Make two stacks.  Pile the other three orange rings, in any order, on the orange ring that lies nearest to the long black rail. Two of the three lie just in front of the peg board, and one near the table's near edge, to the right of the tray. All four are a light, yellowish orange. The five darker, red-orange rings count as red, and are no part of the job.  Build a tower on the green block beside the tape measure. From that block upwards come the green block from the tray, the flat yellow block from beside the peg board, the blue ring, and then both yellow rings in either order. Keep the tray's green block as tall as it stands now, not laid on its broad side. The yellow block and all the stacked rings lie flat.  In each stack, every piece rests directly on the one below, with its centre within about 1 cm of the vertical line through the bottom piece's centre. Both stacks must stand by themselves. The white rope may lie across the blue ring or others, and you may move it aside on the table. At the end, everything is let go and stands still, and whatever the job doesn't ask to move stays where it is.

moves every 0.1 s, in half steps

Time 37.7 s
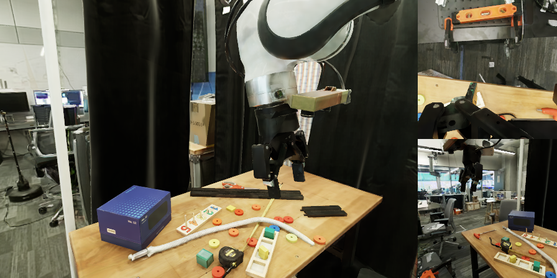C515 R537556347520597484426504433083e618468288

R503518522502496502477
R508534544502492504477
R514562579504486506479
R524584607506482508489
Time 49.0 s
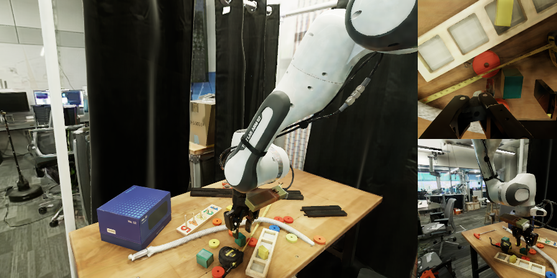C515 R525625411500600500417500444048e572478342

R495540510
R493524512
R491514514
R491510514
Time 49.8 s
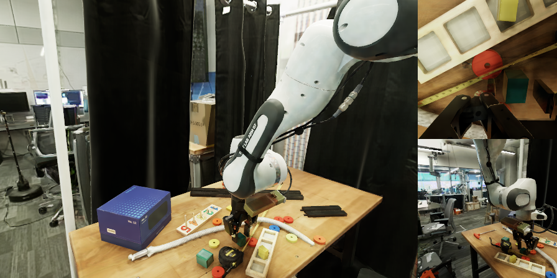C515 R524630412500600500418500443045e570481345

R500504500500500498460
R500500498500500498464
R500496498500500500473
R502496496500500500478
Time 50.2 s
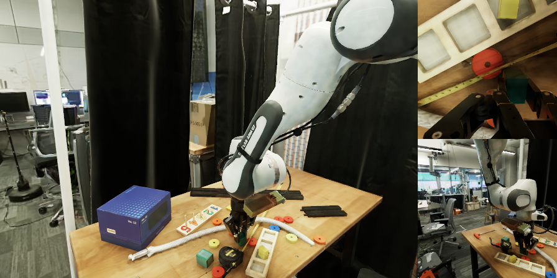C515 R524631412500600500418500443023e569482346

R502496496500500500478
R502496496500500500478
R502496496
R502496496
R502496496
R502496496
R502490494
R504484494
R504474492
R507464490
R507444488
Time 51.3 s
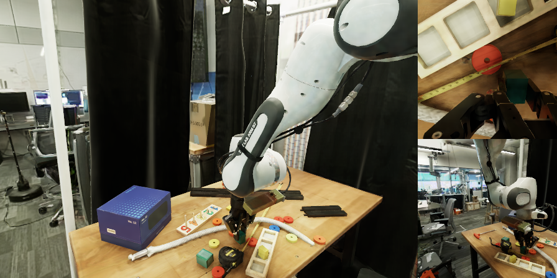C515 R523628413499600501418500443023e570480344

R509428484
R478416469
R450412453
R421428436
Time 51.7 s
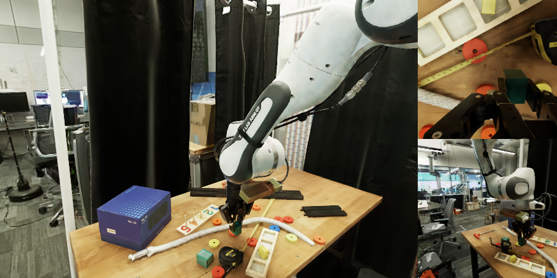C515 R518618410498600500418498442019e573476339

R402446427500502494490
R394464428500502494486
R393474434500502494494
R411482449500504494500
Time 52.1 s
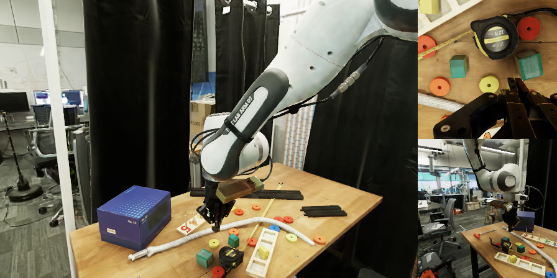C515 R501611397497600500419498442000e572474333

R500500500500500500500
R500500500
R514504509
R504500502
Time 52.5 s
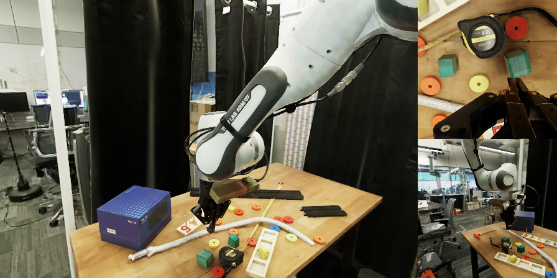C515 R499610396497600500419498442000e572474333

hold
hold
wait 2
R523510517500498498540
R544518534500496498540
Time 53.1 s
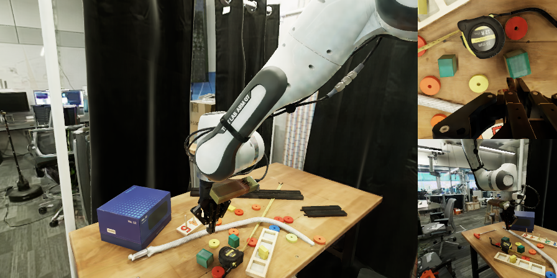C515 R499610396497600500419498442003e572474333

R579532560500494496540
R602542580500492494540
R598544579502494496540
R582542571502494496532
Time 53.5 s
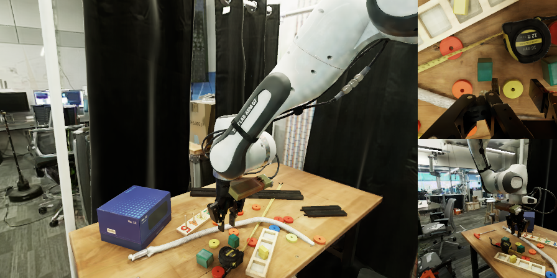C515 R514615406500600499420499440041e574475337

R548530545502496498523
R521520525502496498515
R503512512504498500507
R497508510
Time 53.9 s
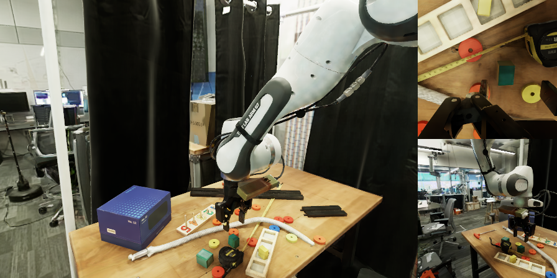C515 R518617409500600499421500439060e574476339

R497508510
R500508508
R500508506
R502508504
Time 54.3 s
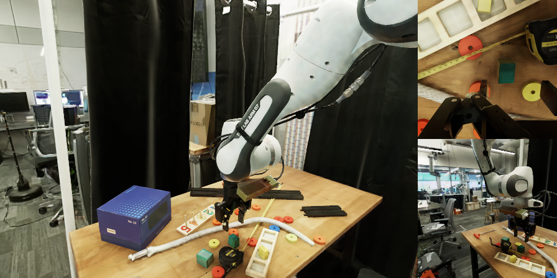C515 R518618410500600500421500439060e574476339

R502504504
hold
hold
hold
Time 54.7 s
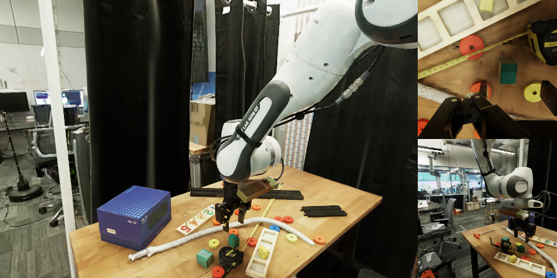C515 R518618410500600501421501438060e573477339

hold
hold
hold
R500516500500500500483
R500534500498500500483
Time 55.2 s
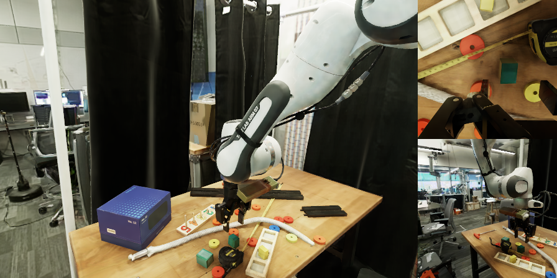C515 R518619410500600501421501438053e573477340

R502554500498500500485
R502566500498500500495
R500554500
R496548500
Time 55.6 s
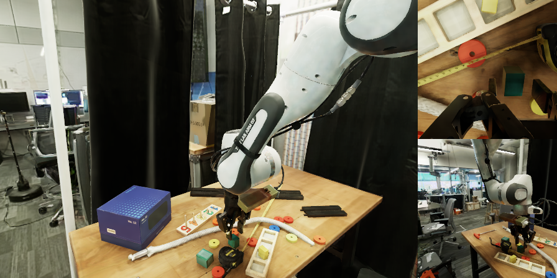C515 R519625410501600501422502438043e570480343

R494542502
R492532504
R490528503
R490518503
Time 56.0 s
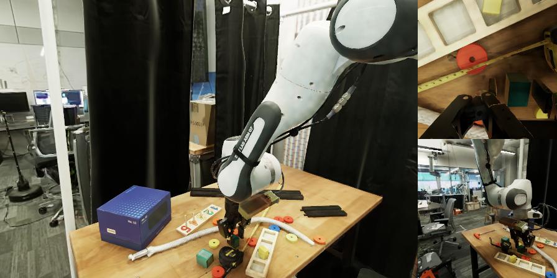C515 R520630410502600501422502438043e568482345

R488512503
R488506501
R488504501
R490504501
R490504499
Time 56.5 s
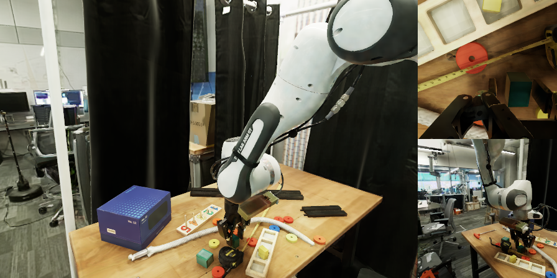C515 R519631410502600501422502438043e567482345

R490504499498502504460
R494504500498502502460
R498502502498502502460
R500502502500502502469
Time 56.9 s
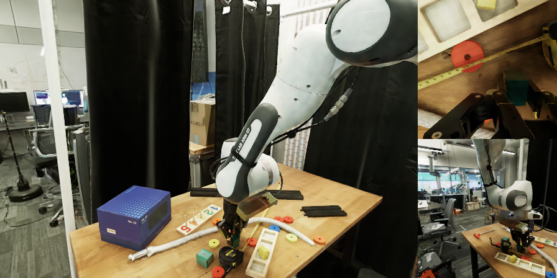C515 R518632410500600500421501438023e567483346

R500500500500500500477
R500500498500500500478
R500500498500500500478
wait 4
R502494496
R502488494
R502480494
R502472494
R502468496
R502462498
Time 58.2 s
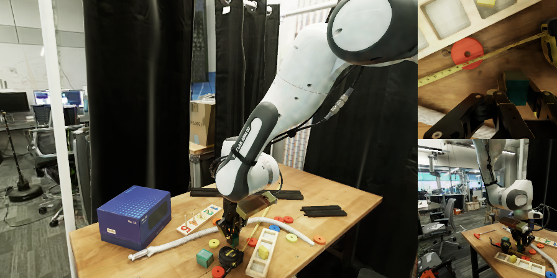C515 R517631411499600501421500439023e567483346

R504468496
R506474492
R511478491
R511482489
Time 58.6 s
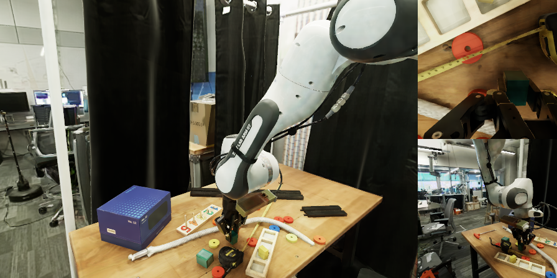C515 R517629412499600502421500439023e568482345

R511482489
R511482489
R511484491
R508486492
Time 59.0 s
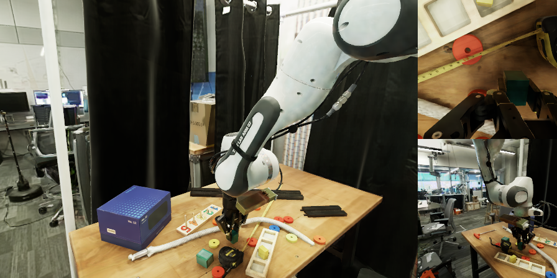C515 R517628411499600500421500439023e569481344

R508492494
R508498496
R506502500
R504504502
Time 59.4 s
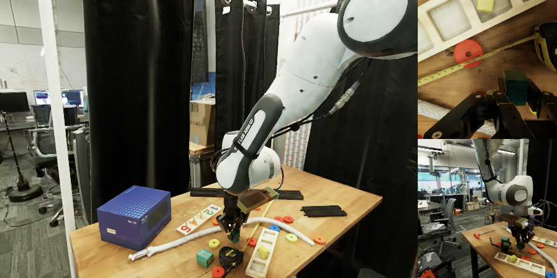C515 R518626410500600500421500439023e570480343

R502504504
R500502504
R498502504
R498502502
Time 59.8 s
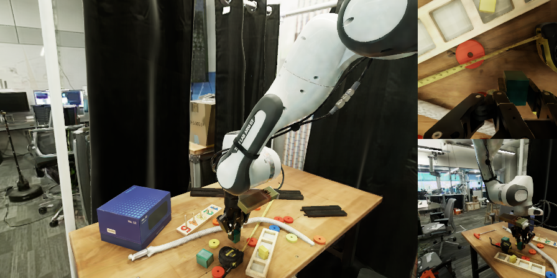C515 R519627410500600500421500439023e570480343

R496502502
R496502502
R498502502
R498502504
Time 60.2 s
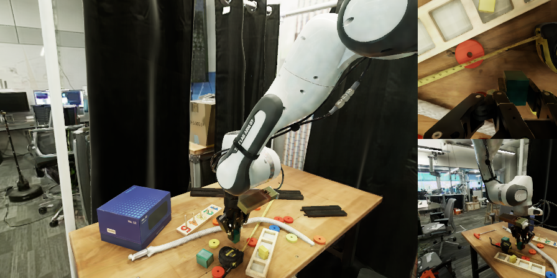C515 R518627410500600500421500438023e570480343

R498502504
R498502504
R498502504
R498502502
R498502502
R498484502
R498466502
R488440495
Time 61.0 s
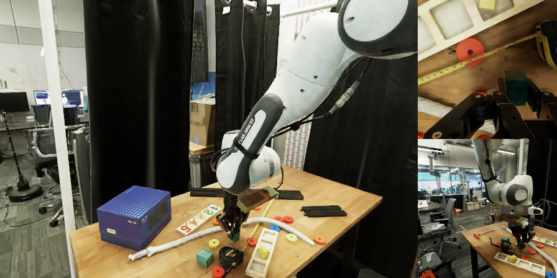C515 R518625411500600501421501439023e570480343

R481418485
R460420466
R444430453
R454454455
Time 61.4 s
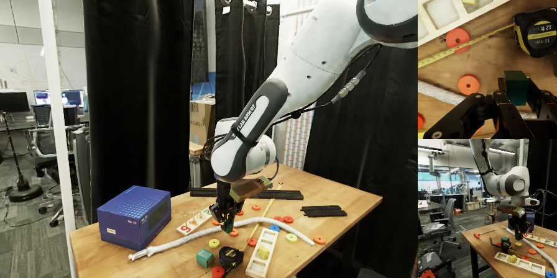C515 R511616408499600502421501439023e572476338

R448472453
R448484453
R454488459
R454490461
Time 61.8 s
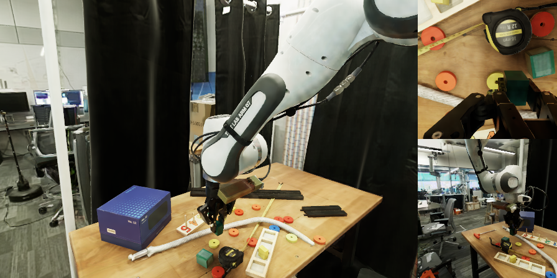C515 R503613402499600502421501439023e571476335

R460492468
R463494472
R469496476
R475500481
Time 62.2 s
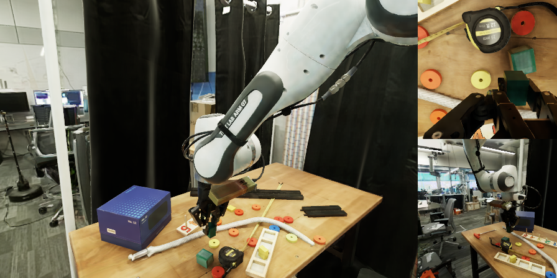C515 R498612398499600502421500439023e570476334

R479502483
R481502485
R481502485
R481500485
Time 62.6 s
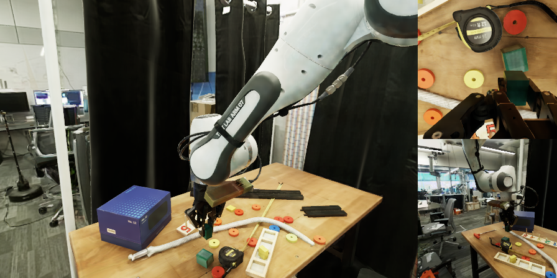C515 R495612396499600502421500439023e569476334

R481500485
R485500487
R490502491
R494502494
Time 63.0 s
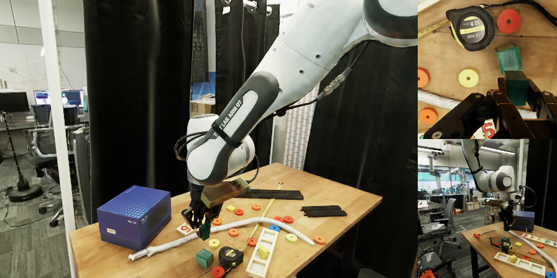C515 R494612395499600502421500439023e568476334

R496502494
R498502494
R498502494
R496500496
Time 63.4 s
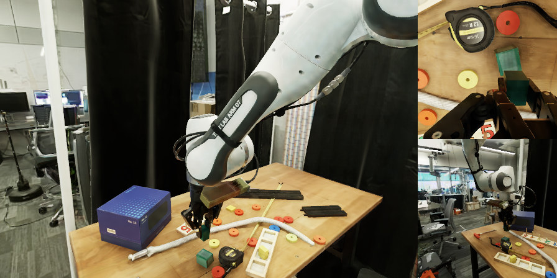C515 R494612395500600501421501439023e568477334

hold
hold
hold
R504502502
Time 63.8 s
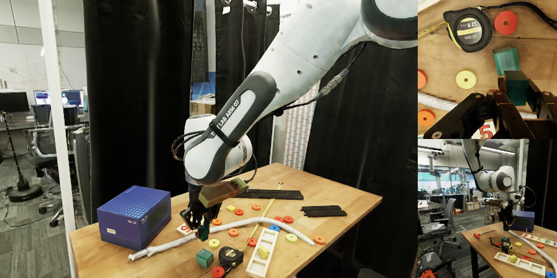C515 R493612394500600500421500439023e567477334

hold
hold
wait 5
R504520492
R509542484
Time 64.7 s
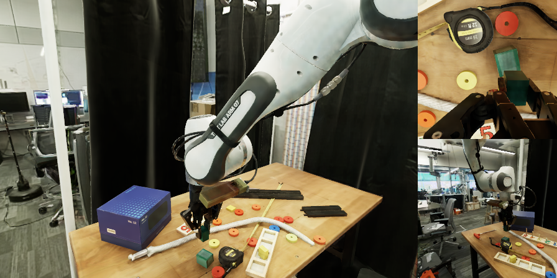C515 R494613394501600500421500439022e567477335

R509560484
R507570488
R502560494
R498548500
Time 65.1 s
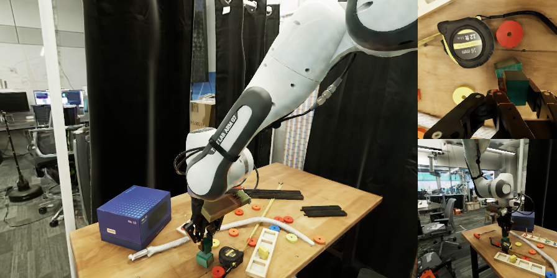C515 R495622392502600499421501438022e564480337

R496526502
R494512504
R494502504
R494500504
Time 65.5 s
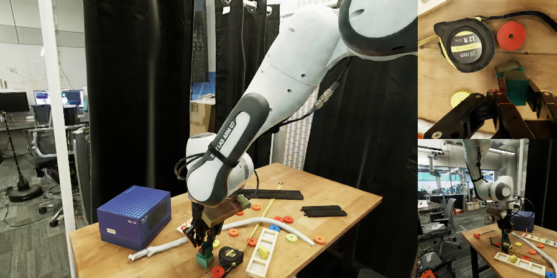C515 R495624392502600499421501438022e563481338

R494500504
R494500504
hold
hold
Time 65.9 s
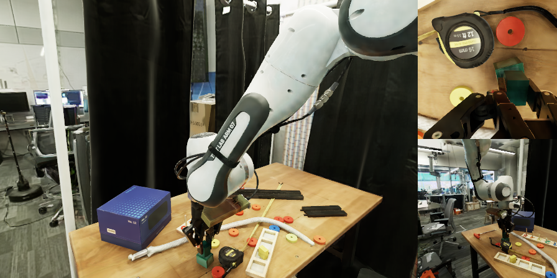C515 R494624393501600500421501438022e563481338

R502502498500500500538
R502500496500500500538
R500496498500500500538
R500496498500500500529
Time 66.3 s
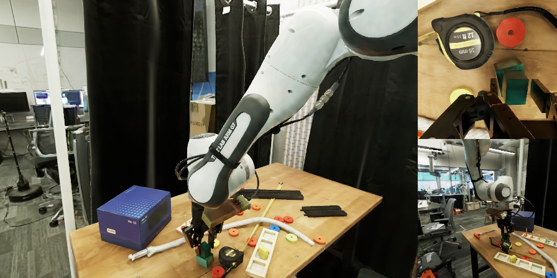C515 R495624392500600500421500438044e563481337

R506468502500500500521
R510440505500500500512
R525430547500496500500
R545430587498494498500
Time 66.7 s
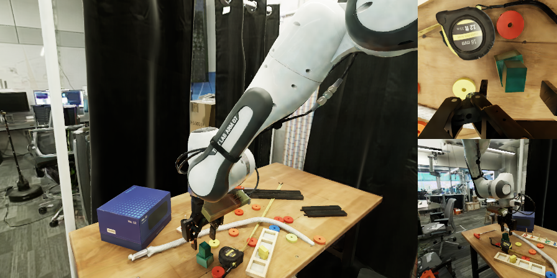C515 R494621394499600502421500438060e564480337

R561452624496492496500
R564474648496490496500
R560492651496488496500
R552506649494488496500
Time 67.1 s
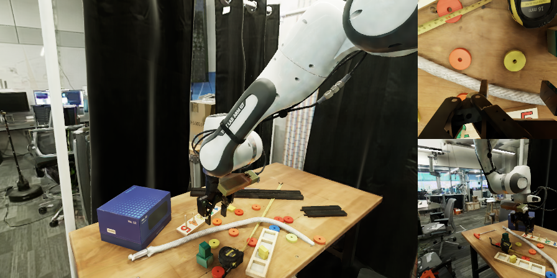C515 R505614417499600504423501436060e569480343

R544514647492488496500
R540518646492488496500
R538518648492488498500
R538516648492488498500
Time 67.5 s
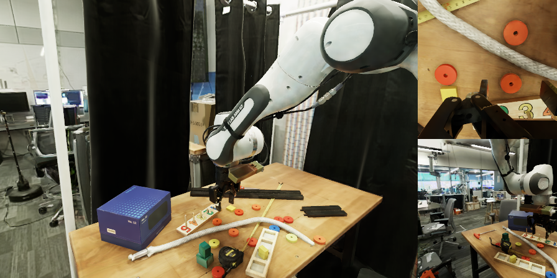C515 R513615436500600504426503433060e569485351

R538522648492488500500
R536526648492488500500
R526540620492488500500
R513552591492490500500
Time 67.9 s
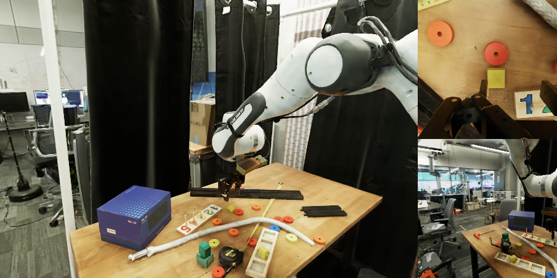C515 R522619459501600504428503430060e570496363

R497544552492492500500
R487528523492494502500
R482510507492494502500
R484498501492494502500
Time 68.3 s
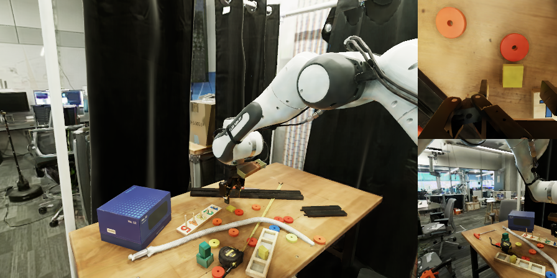C515 R522624464501600504429503429060e569502368

R486494497492494502500
R488494497492496502500
R492498498494496502500
R496502498
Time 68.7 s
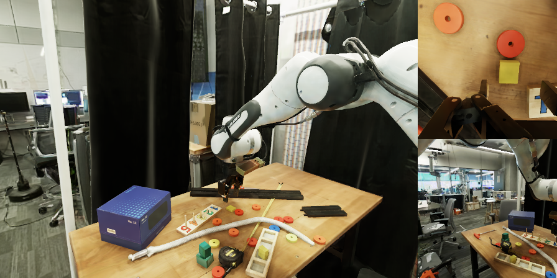C515 R521623464500600501431500428060e569503368

R498504498
R500504498
hold
hold
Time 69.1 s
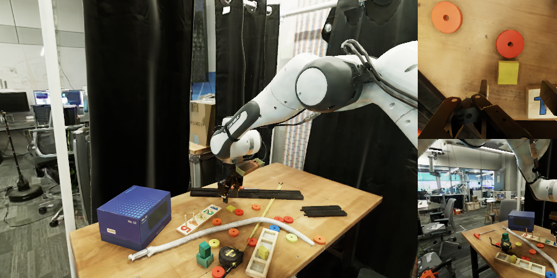C515 R521624464500600500431500427060e568504368

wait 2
R500518500500502498492
R500538502500502498492
R500554502500502498493
R500562506
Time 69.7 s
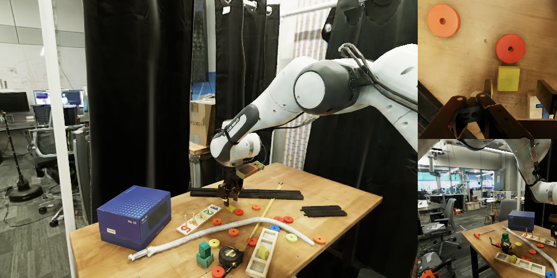C515 R521627463501600499431499427052e568505369

R498552508
R495540514506502502500
R493522514506502502500
R493510514506502502500
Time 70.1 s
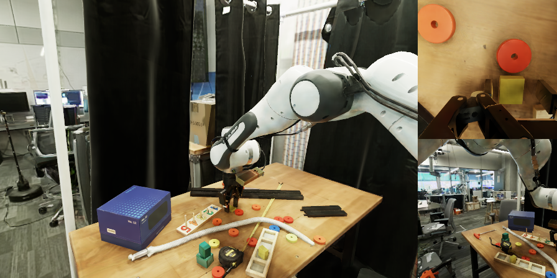C515 R522634462502600497431499427051e567509371

R493504514506502502500
R493502512506502502500
R495502512506502502500
R496504508506502502500
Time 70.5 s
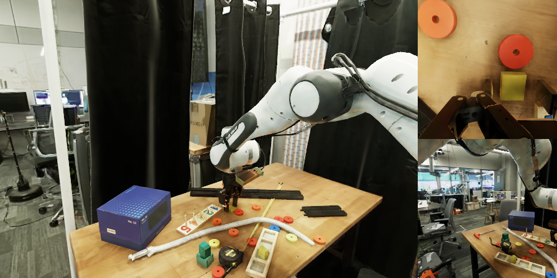C515 R521634463501600499431500427051e567509371

R498504504504502502460
R500504500502502500460
R502502498500502500460
R502500496500502500461
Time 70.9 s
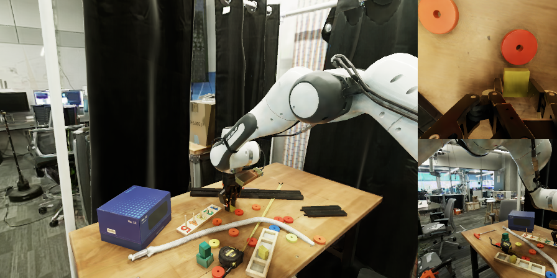C515 R521634465500600501431501428029e567510371

R502502494500502500470
R502502492498500500474
R502502492498500500474
R502502492498500500474
R502502492
R502502492
R502502492
R502502492
R503492490
R505482486
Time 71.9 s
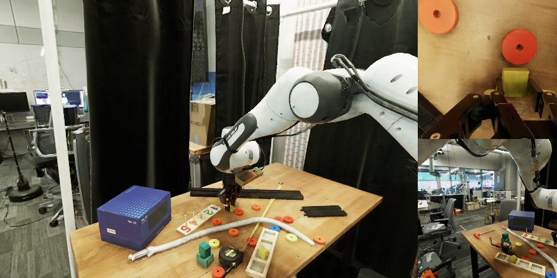C515 R521634465500600501431500428027e567509371

R503470488
R502458492
R502458496
R504464498
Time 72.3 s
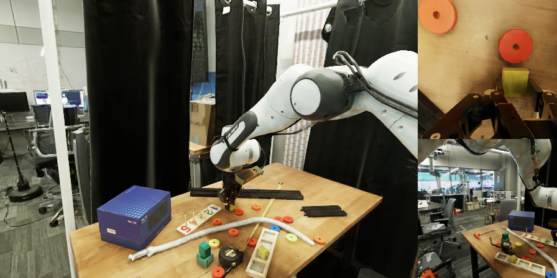C515 R520632465500600501431500428027e567508371

R504472494
R506478494
R506480494
R506478494
R504480494
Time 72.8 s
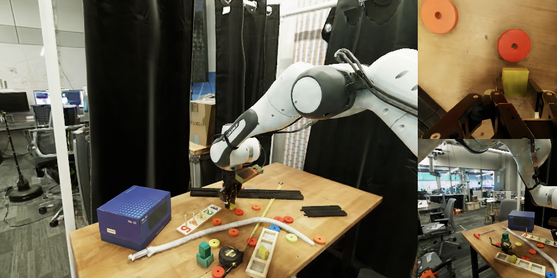C515 R520630464500600501431500428027e567507370

R504484496
R504492498
R504498500
R504504500
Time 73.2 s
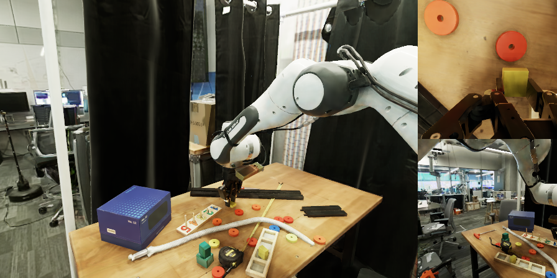C515 R521628464500600500431500428027e568506369

R502504502
R502504502
R500502504
R500502504
R500502504
R500502504
R500502504
R498502504
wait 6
R496476494502502500490
R493452486502504500490
